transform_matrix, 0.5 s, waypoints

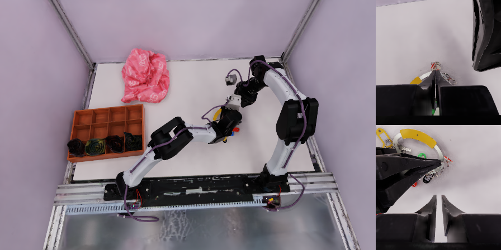R 364 -237 112, 9 40 -91, 92 -39 -8, 12. L 375 -185 65, 93 -30 -21, -30 -95 3, 2. Camera -177 47 947, 47 -2 -89, -5 -100 0
right matrix: 0.389 0.917 0.089 0.364 0.828 -0.391 0.401 -0.237 0.402 -0.082 -0.912 0.112; gripper: 0.012
left matrix: 0.214 -0.295 0.931 0.375 -0.033 -0.955 -0.295 -0.185 0.976 0.033 -0.214 0.065; gripper: 0.002

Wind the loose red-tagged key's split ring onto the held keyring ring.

right matrix: 0.289 0.934 0.212 0.389 0.652 -0.354 0.670 -0.220 0.701 -0.056 -0.711 0.111; gripper: 0.011
left matrix: 0.318 -0.270 0.909 0.376 0.412 -0.824 -0.389 -0.191 0.854 0.498 -0.151 0.085; gripper: 0.000
